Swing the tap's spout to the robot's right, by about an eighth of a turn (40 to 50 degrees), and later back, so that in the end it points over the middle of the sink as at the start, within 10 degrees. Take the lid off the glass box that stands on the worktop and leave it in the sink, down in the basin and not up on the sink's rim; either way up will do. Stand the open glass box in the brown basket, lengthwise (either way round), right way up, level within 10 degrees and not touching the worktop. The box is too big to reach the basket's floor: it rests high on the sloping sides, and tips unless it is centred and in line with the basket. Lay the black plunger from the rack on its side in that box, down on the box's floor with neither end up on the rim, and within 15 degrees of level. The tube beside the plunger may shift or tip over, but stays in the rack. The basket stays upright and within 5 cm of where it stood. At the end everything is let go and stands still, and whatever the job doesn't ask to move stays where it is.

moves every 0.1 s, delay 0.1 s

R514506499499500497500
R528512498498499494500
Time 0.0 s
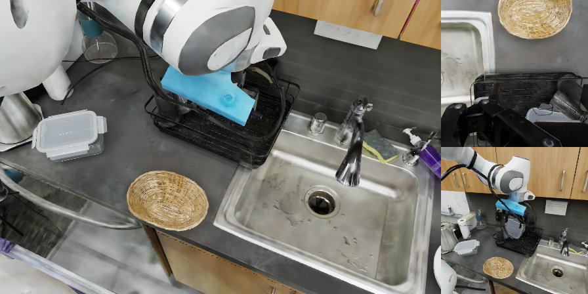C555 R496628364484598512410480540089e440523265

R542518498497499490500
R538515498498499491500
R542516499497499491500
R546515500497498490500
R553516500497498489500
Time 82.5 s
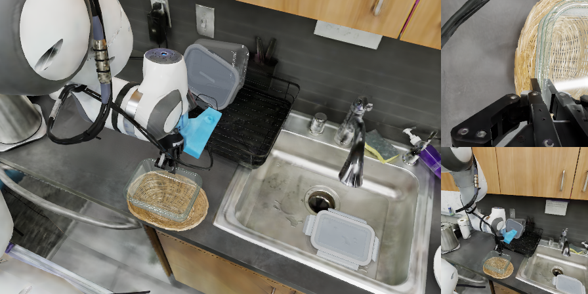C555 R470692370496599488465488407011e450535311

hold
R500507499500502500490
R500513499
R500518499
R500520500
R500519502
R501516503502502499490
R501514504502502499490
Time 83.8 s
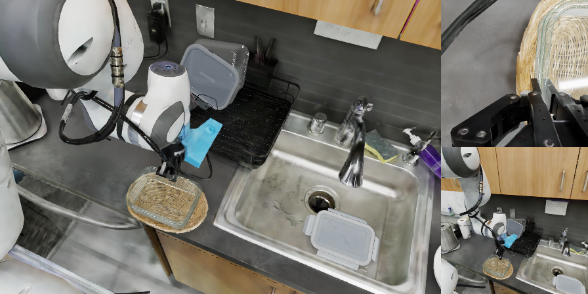C555 R470701368495599486463485408011e452539317

R500505503503501499490
R500505503503501499490
R500505503503501499528
R500505503503501499528
R500505502502501499527
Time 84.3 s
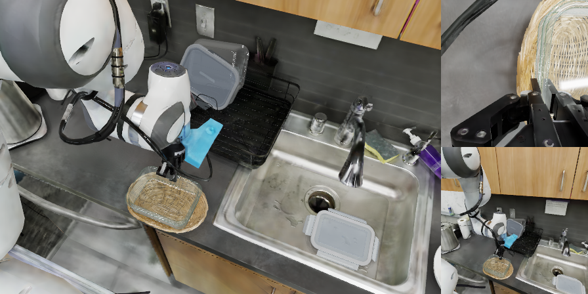C555 R470701369495599487463486408020e453540317

R499504499501501499518
R498502497500500500509
R498500497
R499499498
R500498499
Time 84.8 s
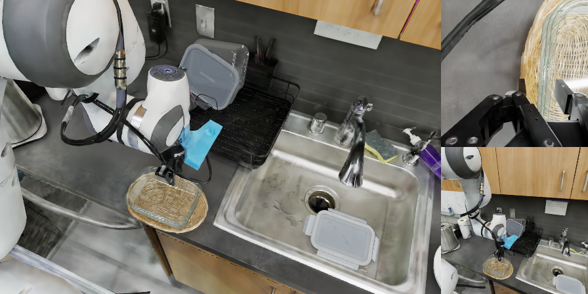C555 R470702369495599488462487408038e453540318

R500498499
R500498499
R500498499
R500498499
R500498499
R500498500
R500498500
R500498500
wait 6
R501478502503507500500
R502455506506513501500
R498442513509520500500
R493437518511523500500
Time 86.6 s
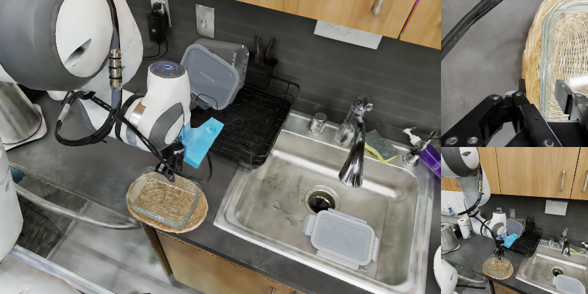C555 R471695372495600494454492411038e451537313

R484447524511525500500
R477459528510526500500
R474471532510526500500
R474478537510527500500
R475482540511527499500
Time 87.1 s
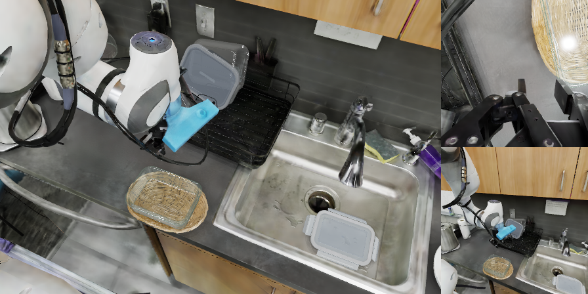C555 R465678382496600509430504429038e445530302

R476484541511527499500
R479486539511527500500
R483488537512526500500
R488490534512526500506
R491493532513526500506
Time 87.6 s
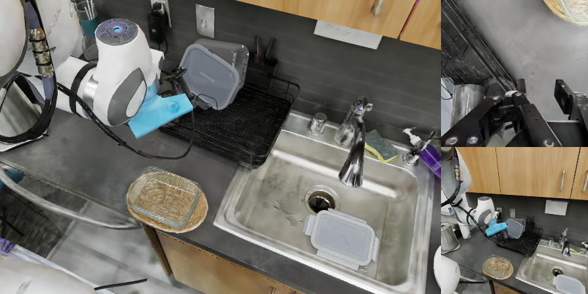C555 R457672395501597524411512455040e441529302

R493497529513525500508
R493501526513525501500
R494504524514524501507
R496506524514524501505
R497507523514524501508
